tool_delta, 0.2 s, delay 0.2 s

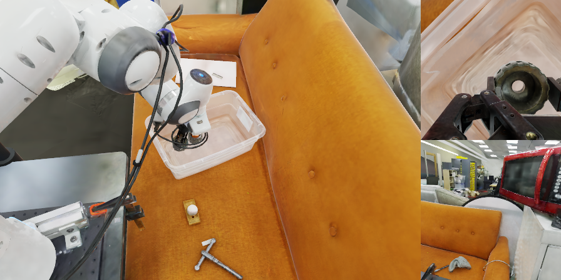R -113 881 663, -26 97 4, 26 3 97, 61. Camera 984, 0 79 61, 100 0 0

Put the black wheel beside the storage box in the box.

R505520542501501487460
